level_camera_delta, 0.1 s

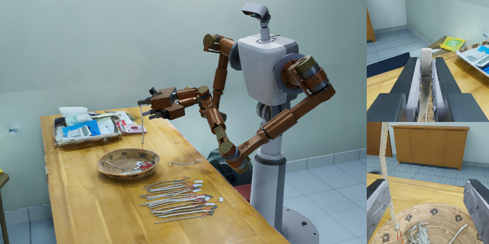R -160 614 1768, -81 10 -58, -59 -1 81, 45. L -185 535 1720, -96 23 16, 16 -1 99, 5. Camera 874, 0 34 94, 100 0 0

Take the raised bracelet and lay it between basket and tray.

R514492476495501506499 L497497512499502502495
